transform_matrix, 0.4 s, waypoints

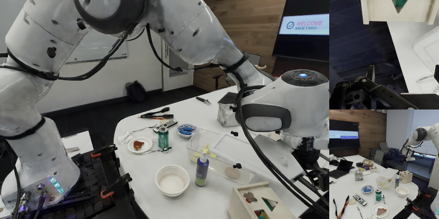R 652 -430 245, 35 -13 -93, 35 94 0, 88. Camera 136 -516 652, 45 77 -46, 86 -51 -2
matrix: -0.867 0.350 0.354 0.652 0.324 0.937 -0.133 -0.430 -0.378 -0.001 -0.926 0.245; gripper: 0.088

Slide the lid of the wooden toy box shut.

matrix: -0.869 0.352 0.348 0.649 0.327 0.936 -0.130 -0.429 -0.372 0.000 -0.928 0.245
